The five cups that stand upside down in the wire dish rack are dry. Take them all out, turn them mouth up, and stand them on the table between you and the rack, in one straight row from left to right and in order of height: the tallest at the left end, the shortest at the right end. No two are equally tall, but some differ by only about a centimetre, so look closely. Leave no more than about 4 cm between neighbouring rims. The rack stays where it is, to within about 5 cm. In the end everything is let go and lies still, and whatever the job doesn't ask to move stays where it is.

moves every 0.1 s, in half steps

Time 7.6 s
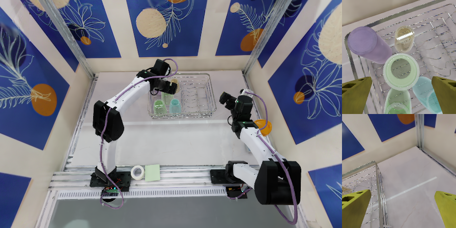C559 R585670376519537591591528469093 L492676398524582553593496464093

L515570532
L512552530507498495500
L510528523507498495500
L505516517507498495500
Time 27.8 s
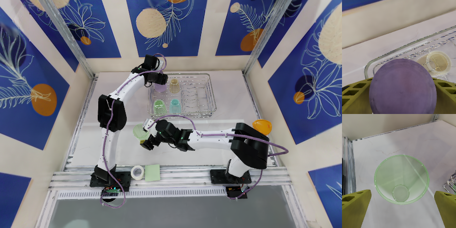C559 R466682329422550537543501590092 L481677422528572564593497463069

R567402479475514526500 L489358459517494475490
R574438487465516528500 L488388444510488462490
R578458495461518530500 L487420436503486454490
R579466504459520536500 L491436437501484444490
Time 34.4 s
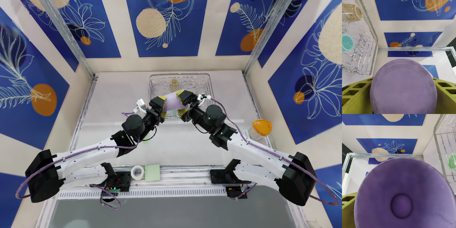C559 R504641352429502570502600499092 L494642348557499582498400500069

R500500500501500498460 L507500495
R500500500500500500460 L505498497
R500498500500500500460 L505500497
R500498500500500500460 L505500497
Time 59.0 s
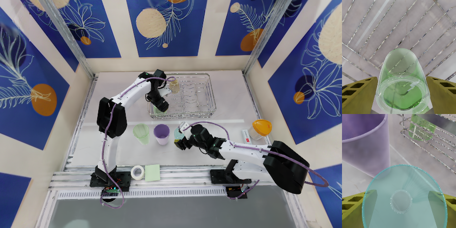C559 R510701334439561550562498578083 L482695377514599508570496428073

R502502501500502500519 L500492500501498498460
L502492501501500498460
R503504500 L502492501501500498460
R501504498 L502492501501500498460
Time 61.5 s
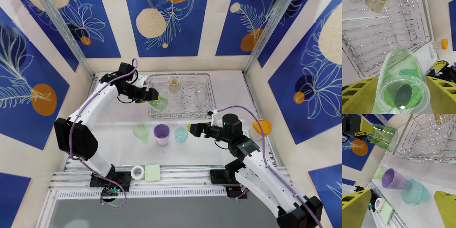C559 R524669333422539550560570539092 L479662365570570517571435473071

R492408501483504553500 L531418512509478433490
R493410502485504552500 L531414512511478435490
R498412503483506550500 L533412513511480435490
R499416504483506550500 L533410510512480436490
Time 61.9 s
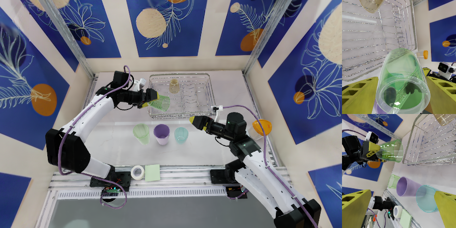C559 R524661336419527552545586525092 L481659363581553526557419488071

R500420503482506549500 L533408510514480434490
R488422509482506549500 L533404506514480434490
R478426515483506548500 L533400503515480436490
R458430531484506543500 L536396500518482438490
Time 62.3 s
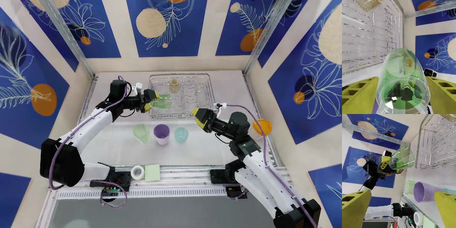C559 R522653338417514554525596513092 L483658361586536536537407502071

R442436544486506537500 L537394499520484442490
R447438548490510533500 L528398504523484452490
R457422548499512530500 L521402509523484457490
R467410542506514528500 L514408508525484461490
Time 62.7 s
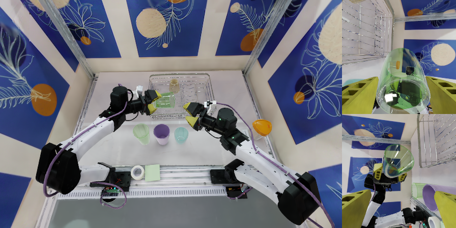C559 R513654344417515554516599498092 L487654359588522542520402508071

R470406538510512526500 L513414506524486466490
R472420532510508523500 L510420503525488469490
R479434527508508519500 L509420505527490473490
R484440520509506515500 L506422505527490475490
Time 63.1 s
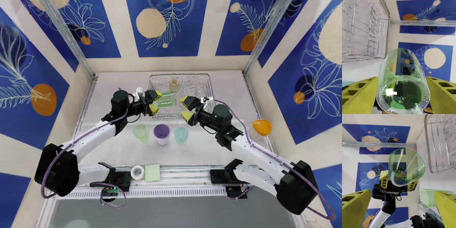C559 R508650348419510557509600496092 L489652358587515546511401511071

R485440516510504513500 L505424504527492478490
R486440514510504513500 L504426501526494480490
R486444514509502512500 L503428500528494481490
R484446513509502512500 L503430500528494481490
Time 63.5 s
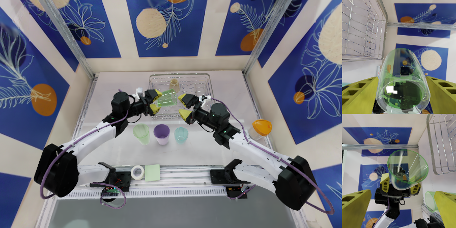C559 R506648350419508559506600495092 L489651358586512549507401512071

R484446513509502512500 L504430498528494481490
R488448509510502510500 L503432500526496483490
R493450505511500509500 L502430501528496484490
R496452505512500507500 L502432501528498487490
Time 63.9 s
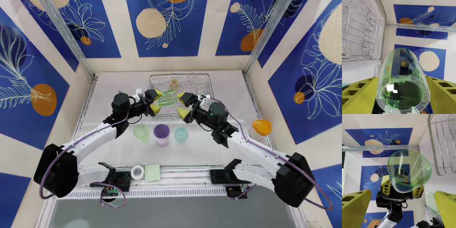C559 R505647351420507559504600494092 L490650358586510550504401512071

R498452503512500507500 L502434501528498487490
R498454503511500506500 L501438498527500488490
R498454503511500506500 L501446498523500490490
R498462503509500505500 L500458500519500492490
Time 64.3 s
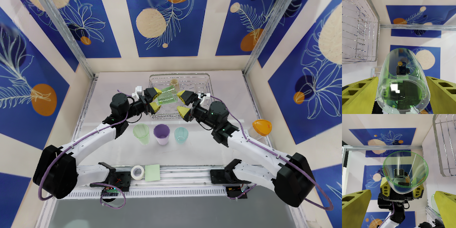C559 R505643352420503560502600497092 L490645358586503551501400505071

R499478502506500502500 L502470501514500496490
R500494500 L502482501510500497490
L502490501
L502494501
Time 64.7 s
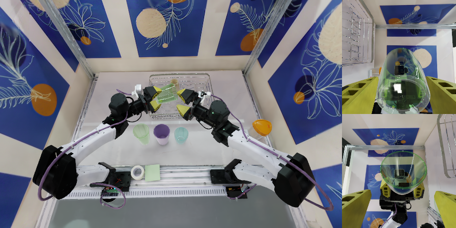C559 R505642352420502560501600498092 L490642358586499551499400501071

hold
hold
hold
R497500498 L505500497500502500490
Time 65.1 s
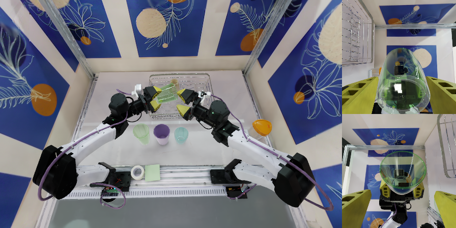C559 R505641352420502560501600498092 L490642358586499551499400500071

R495500496 L511500493
R492500494 L523500480500508500490
R492502494 L535500472500512500490
R495502496 L541500464500516500490
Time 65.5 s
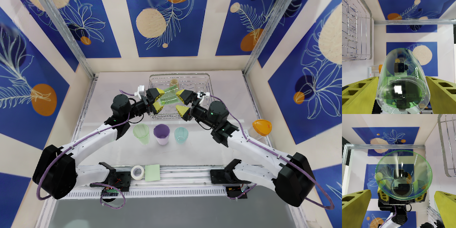C559 R503641351419502559501600498092 L494642355588499547499400500071

L542500459500516500490
L534498466500514500490
L529498472500512500490
L517498485500508500490
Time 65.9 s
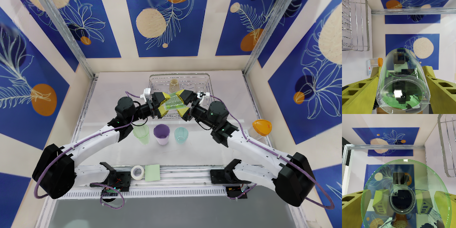C559 R504641351420502560501600499092 L500642349592499540499400500071

L509498492
R498500499501498498460 L505498497
R498502499501498498460 L504498498
R498500499500498500460
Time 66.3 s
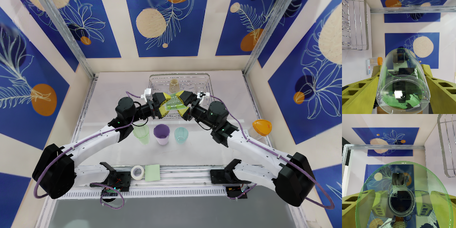C559 R503642351420502560501600499080 L500642348592499539499400499071

R498500499500498500460 L504502498
R498500499500498500460 L504500498
L504500498497502500524
L504500498497502500524
